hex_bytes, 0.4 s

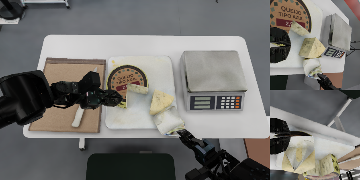R 204 789 115, -47 63 62, -25 -76 60, 2. L -54 680 232, 73 67 16, 22 0 -98, 0. Camera 866, 1 93 37, 100 -1 0

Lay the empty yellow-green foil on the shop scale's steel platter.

7CC81E773800800800FFF800800800800800800FFF
